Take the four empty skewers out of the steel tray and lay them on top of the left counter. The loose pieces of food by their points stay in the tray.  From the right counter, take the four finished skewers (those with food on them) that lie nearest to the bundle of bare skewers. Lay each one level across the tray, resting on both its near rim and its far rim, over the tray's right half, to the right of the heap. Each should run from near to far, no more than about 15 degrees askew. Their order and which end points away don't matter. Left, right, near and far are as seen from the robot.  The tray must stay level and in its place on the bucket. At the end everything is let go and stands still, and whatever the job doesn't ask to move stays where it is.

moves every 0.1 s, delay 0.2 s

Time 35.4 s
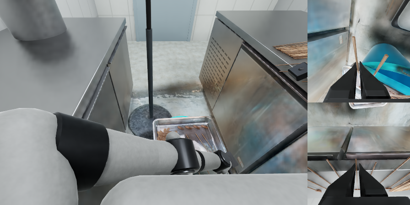C545 R635574336525597501501498600005e604496251 L589683317535591523412540476001e513577283

L498501499
hold
L499500499500499500508
R499495499 L498493498
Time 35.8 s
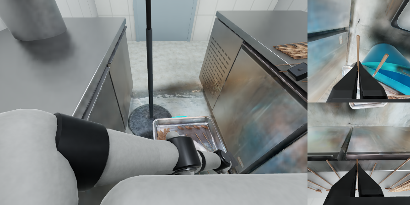C545 R635574336525597501501498600002e604495252 L589683317535591522412540476001e513576283

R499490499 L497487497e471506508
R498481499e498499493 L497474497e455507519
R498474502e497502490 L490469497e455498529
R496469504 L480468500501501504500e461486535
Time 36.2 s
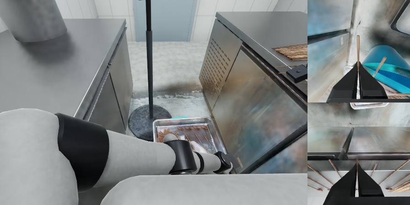C545 R633574337525597500501500600001e603496252 L592679314538590521413542474001e506578287

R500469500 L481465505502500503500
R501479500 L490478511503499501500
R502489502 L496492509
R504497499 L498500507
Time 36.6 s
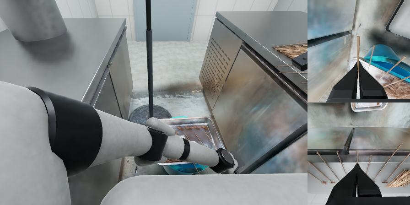C545 R631564337525597501500499600000e603494249 L587667312536591520412540476001e496575292

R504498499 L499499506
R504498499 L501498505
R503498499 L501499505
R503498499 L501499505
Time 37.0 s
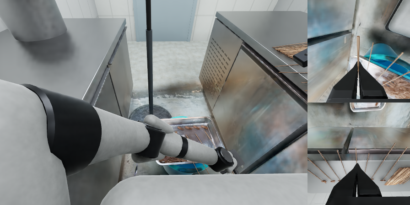C545 R631563337525597501500499600000e603494249 L586667312536591520412540475001e494574293

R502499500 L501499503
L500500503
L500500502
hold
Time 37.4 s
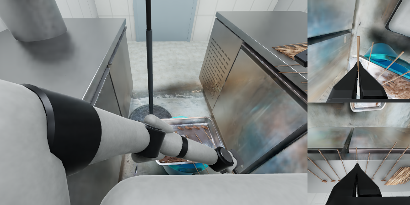C545 R632563337525597501501499600000e603494249 L586667313535591521412540475001e494574293

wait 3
R502504500500500499510
R503508499500500499510
R503510499500499500516
R503513498500499501509
R503513498500499501511
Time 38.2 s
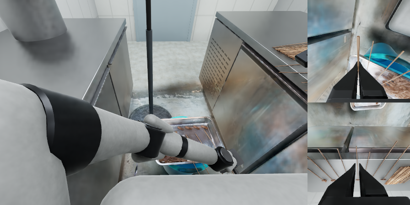C545 R633563336526597501500499600013e603494249 L586667313535591521412540475001e494573293

R503511498500500500507
R502514500
R501519500
R500522499
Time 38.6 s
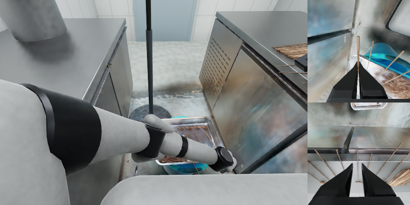C545 R634567336525597501499499600023e603495249 L586667313535591521412540475001e494573293

R500520499
R498517500
R497515500
R497512500
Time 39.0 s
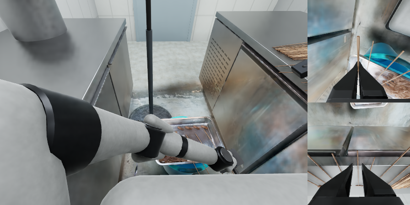C545 R635572336525597501500499600023e604496250 L586667313535591521412540475001e494573293

R497509501
R498507501500500500495
R498506500500500500495
R498505500500500500495
